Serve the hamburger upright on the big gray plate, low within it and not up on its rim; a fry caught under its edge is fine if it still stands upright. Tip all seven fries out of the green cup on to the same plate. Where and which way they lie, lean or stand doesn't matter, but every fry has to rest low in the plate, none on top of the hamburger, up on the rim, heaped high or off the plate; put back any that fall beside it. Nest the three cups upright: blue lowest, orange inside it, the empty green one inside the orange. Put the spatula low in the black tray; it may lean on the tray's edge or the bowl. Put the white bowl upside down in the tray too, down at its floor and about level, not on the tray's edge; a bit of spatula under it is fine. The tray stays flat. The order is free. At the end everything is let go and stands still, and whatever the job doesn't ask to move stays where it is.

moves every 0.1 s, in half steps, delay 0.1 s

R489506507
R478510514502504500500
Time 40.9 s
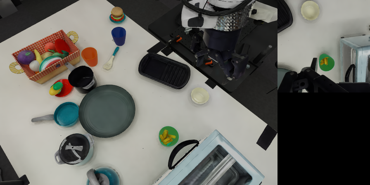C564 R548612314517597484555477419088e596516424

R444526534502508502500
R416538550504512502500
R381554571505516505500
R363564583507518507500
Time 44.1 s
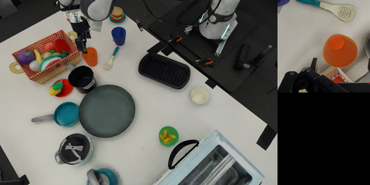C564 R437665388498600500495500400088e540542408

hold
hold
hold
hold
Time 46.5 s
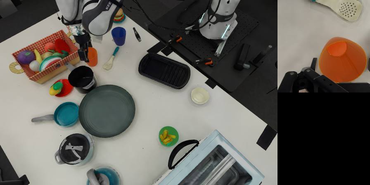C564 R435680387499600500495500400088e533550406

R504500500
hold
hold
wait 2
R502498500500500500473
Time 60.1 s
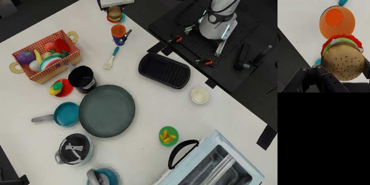C564 R467655429495598517403499475062e565522419

R533508325502476498490
R524524330502478498490
R515534335504478498490
R501542337504480500490
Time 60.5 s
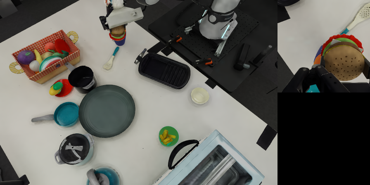C564 R472657401493599514408500460062e568522414

R489548334504480500490
R481550335504482502490
R475550336506484503490
R470546343506486503490
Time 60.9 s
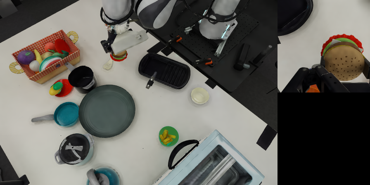C564 R473664372492599513415500447062e564528402

R468544347504488502490
R463538351504490502490
R461534354504492500490
R458530358506494499490
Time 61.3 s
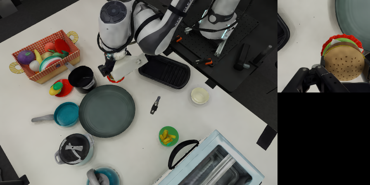C564 R470669351489599512420498440062e560535391

R456530360506494499490
R461542385506496501490
R464558411
R474566449
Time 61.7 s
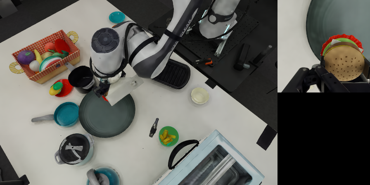C564 R465675330489599511424499435062e555546380

R481566474506504501490
R487552488504506500490
R491538493502506500490
R491518493500506502490
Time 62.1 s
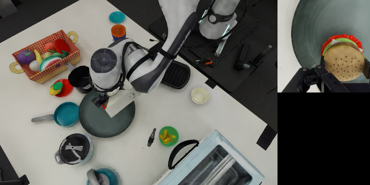C564 R464684328489598514424501435062e552554376

R491506493500506502490
R496498496500506502526
R500496498500506502526
R502498498500506502526
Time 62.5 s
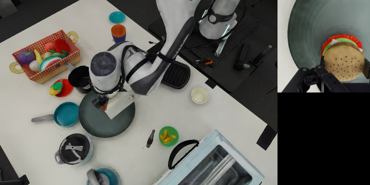C564 R463685328489598514424501435070e552556375

R502498498500506502518
R502498498500506502510
R502498498500506502500
R502498498500506502500
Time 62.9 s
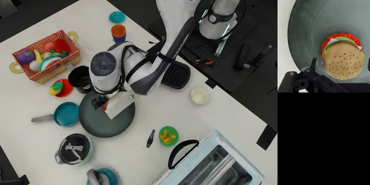C564 R463685328489598514424501435088e552556375

hold
hold
hold
R500496502
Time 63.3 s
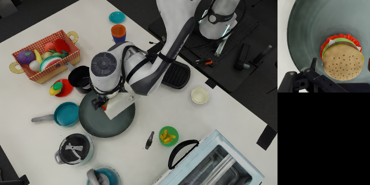C564 R463686327489598514422500437088e552556375

R500496504
R500496504
R500496504
R500496504
R504482504
R505468505
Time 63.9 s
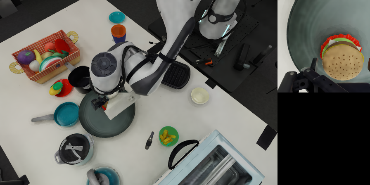C564 R463685327489598514422500437088e552555375

R530458483490494485500
R558456467481488472500
R600454437468478450500
R626452418455470436500
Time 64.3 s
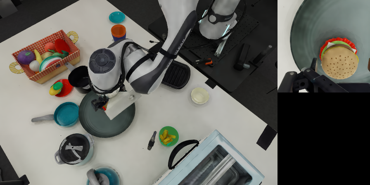C564 R466681323494599509424501435088e551553377

R642448404448466429500
R647444397444464427500
R643448396444464429500
R639454398442464429500
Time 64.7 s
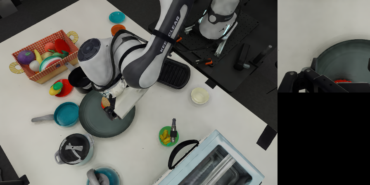C564 R488674310528595488436509423088e547549384

R620466407445468435500
R601478415449472440500
R577492430454478448500
R560498439459484453500
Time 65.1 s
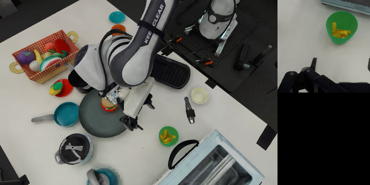C564 R508667298558577475452507413088e542553387

R538500452468488464500
R523500460473492473500
R508498469480496482500
R501494476485498488500
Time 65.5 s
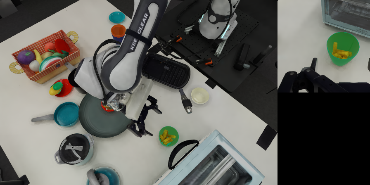C564 R515668294571564471458504409088e537559387

R498494482487500490500
R498494484489500493500
R498496486489500493500
R497496488489500493500
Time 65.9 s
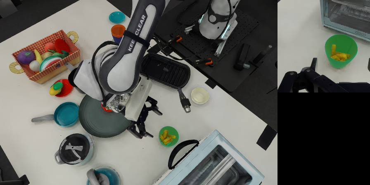C564 R515667292572562469459503409088e536561387

R497500490493500493500
R497502494495500495500
R496504496
hold
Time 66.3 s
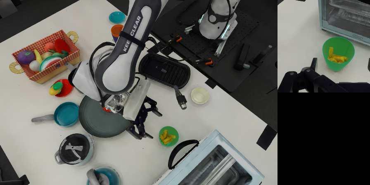C564 R515667291574559467459501409088e535563387

hold
hold
hold
hold
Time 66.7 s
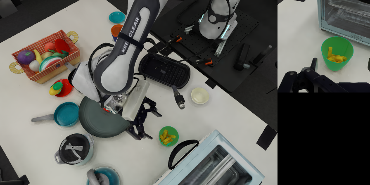C564 R514667291574558467459500409088e535564387

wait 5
R515510496
R523520489502498500500
R547542477500498498500
R564564467
R564568467
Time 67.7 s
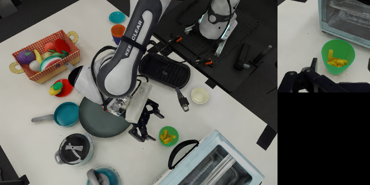C564 R518669289575558468461501408088e535565385

R560566469
R545548481
R531534490
R515520496
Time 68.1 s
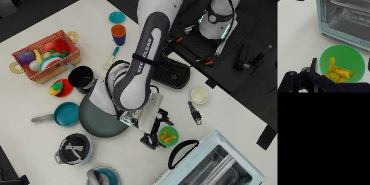C564 R528677285576557469461502408088e536568382

R506512499
R500508498
R500506498
R500506498
R500506498
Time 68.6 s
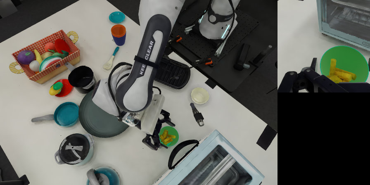C564 R529679285576557469461502408088e537568381

R502504500
hold
hold
R500496502
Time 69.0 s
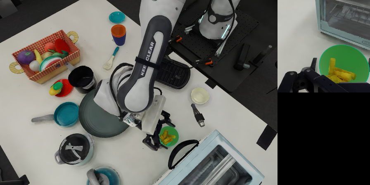C564 R529680284575558468460501408088e537568381

R498494504
R498494504
R500496502
R502496502
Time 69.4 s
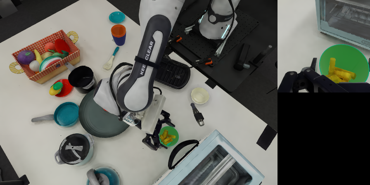C564 R529680285575558467460500408088e537567382

hold
hold
hold
hold
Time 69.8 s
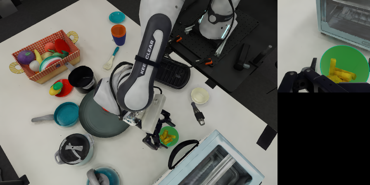C564 R529679285575558467460500408088e537567382

hold
R498502500500498500474
R498500500500498500474
R498500500500498500476
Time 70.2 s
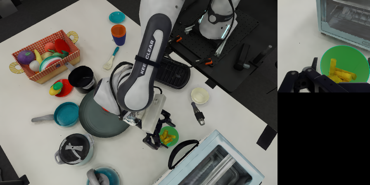C564 R529679285575558467460500408078e537567382

R498500500500498500484
R496488500500498500484
R494474501500498500484
R477442507504496504490
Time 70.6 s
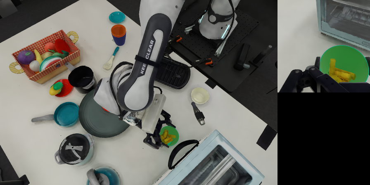C564 R529679285575558467460500408078e537566382

R462414516505494509490
R418412531517488526490
R380420546527482545490
R351444555535476561490
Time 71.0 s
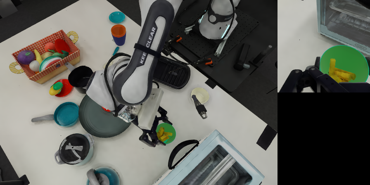C564 R519668287570566472465498406078e539561383

R339466553538474569490
R335492549536472575490
R333512547535472577490
R330528544531472576490
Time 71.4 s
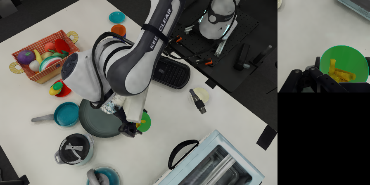C564 R498663296548587490477501403078e542557382

R326534542527472576490
R326536540524474569490
R326540538521474563490
R337540533516478552490
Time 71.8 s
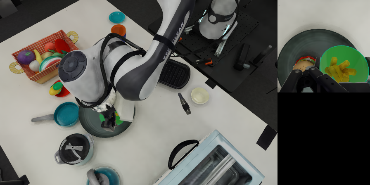C564 R473665304513599505489507401078e545558379

R348538528513480542490
R371534519510482533490
R388528511509484527490
R415522502506488519490
